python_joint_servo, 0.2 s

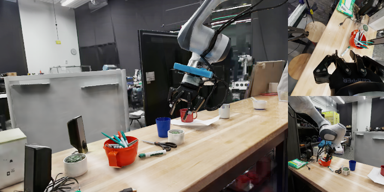R joints -2 -14 -12 -147 37 127 28, 431 -3 181, 10 52 -85, 90 32 30, 54. Camera -28 543 349, 76 -63 -12, -64 -76 -6
arm.servo_j([-0.043, -0.251, -0.210, -2.562, 0.647, 2.212, 0.484])
arm.gripper.move(0.054)

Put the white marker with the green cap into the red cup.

arm.servo_j([-0.047, -0.131, -0.216, -2.508, 0.761, 2.265, 0.633])
arm.gripper.move(0.055)
